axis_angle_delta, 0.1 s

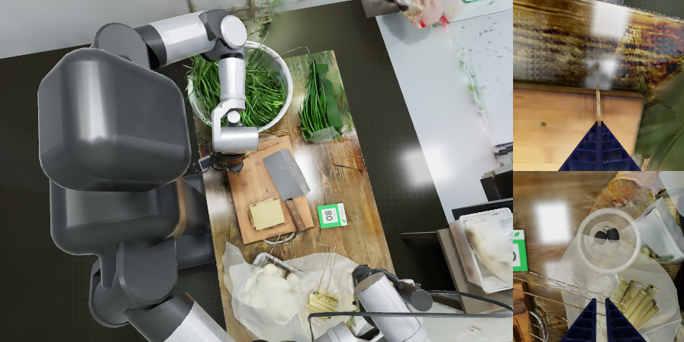R 463 -367 217, 21 -1 -98, -6 -100 0, 11. L 173 106 45, -16 8 -98, -20 97 11, 2. Camera 212 -190 1057, 5 23 -97, 98 -19 0

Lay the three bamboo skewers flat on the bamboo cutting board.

right position: 0.0 0.0 0.0; rotation: -0.45 -0.13 -0.88 0.1; gripper: 1.0
left position: 0.9 -0.1 -0.2; rotation: 0.97 0.24 -0.01 1.1; gripper: 0.0
